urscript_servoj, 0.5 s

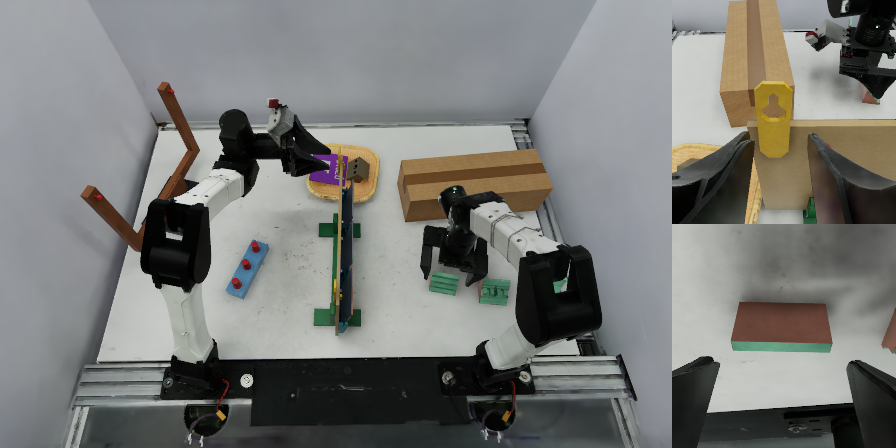R joints 11 91 58 -57 0 24, 225 -246 52, 1 0 -100, -21 -98 0, 89. L joints -12 117 84 42 79 -9, 434 41 249, -3 -100 1, -100 3 -1, 40. Camera -161 5 959, 51 1 -86, -1 -100 -2
servoj([0.1940, 1.5865, 1.0147, -1.0028, 0.0053, 0.4252]) # right
rq_move(1) # right
servoj([-0.2160, 2.0435, 1.4637, 0.7296, 1.3854, -0.1504]) # left
rq_move(142) # left

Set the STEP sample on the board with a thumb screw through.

servoj([0.1905, 1.6323, 0.9516, -0.8793, -0.0018, 0.4210]) # right
rq_move(0) # right
rq_move(141) # left
